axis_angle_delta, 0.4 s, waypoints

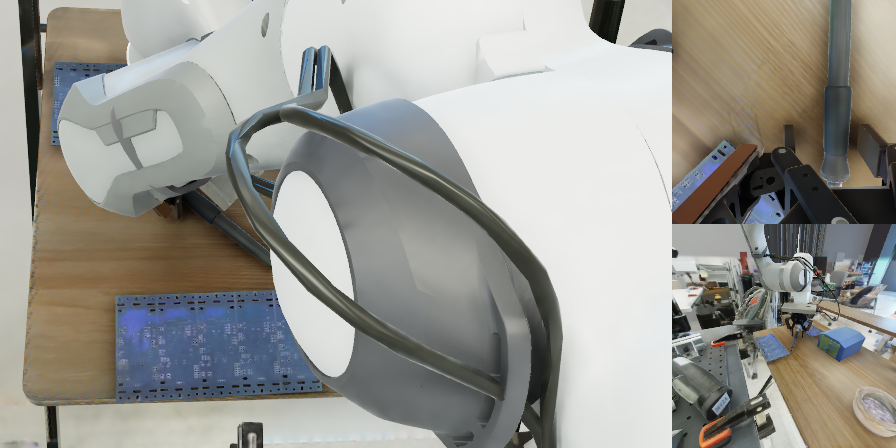R 623 194 11, -3 -7 -100, -76 65 -2, 51. Camera 151 217 859, 45 -17 -87, -6 -98 17

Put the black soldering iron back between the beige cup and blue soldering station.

position: -1.2 -0.7 0.2; rotation: 0.94 -0.32 0.13 4.3; gripper: 5.0
